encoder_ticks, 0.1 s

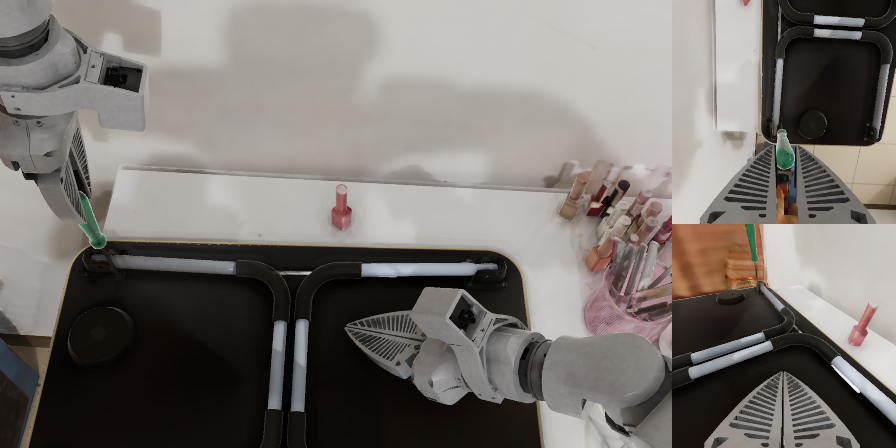R joints -81 -52 -25 -133 24 -37 23, 374 21 25, 35 72 -60, 90 -44 0, 0. L joints -74 46 158 -114 -47 39 -55, 434 326 193, -4 9 -99, -100 -7 4, 24. Camera 38 26 856, 50 3 -86, 6 -100 0
1125,1458,1762,540,2325,1625,2306,0,1206,2576,3843,747,1512,2490,1420,24

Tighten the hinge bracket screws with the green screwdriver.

1126,1459,1760,541,2325,1619,2306,0,1207,2582,3844,750,1524,2470,1409,0
